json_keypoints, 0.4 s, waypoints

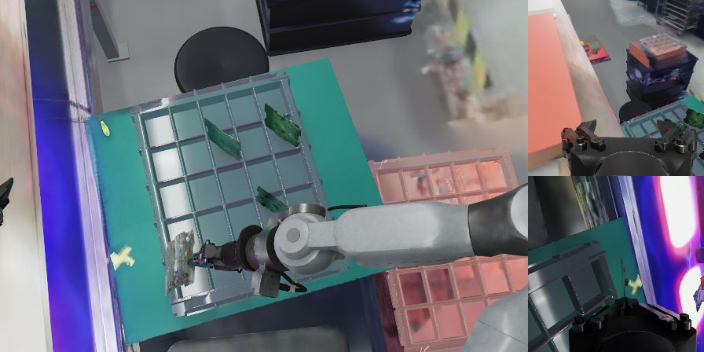R 364 111 129, 12 66 -74, 13 73 67, 4. L 414 333 532, 78 -22 -59, -27 -96 0, 89. Camera 124 -6 1216, 35 -3 -94, -10 -100 0
{"right": {"points": [349.8, 32.0, 218.4, 362.5, 102.3, 121.3, 365.6, 119.6, 137.1]}, "left": {"points": [321.0, 359.4, 602.7, 399.2, 280.6, 531.5, 429.0, 385.9, 531.8]}}

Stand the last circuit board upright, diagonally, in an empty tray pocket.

{"right": {"points": [321.0, 44.3, 212.3, 318.6, 135.2, 133.4, 326.0, 146.2, 148.3]}}
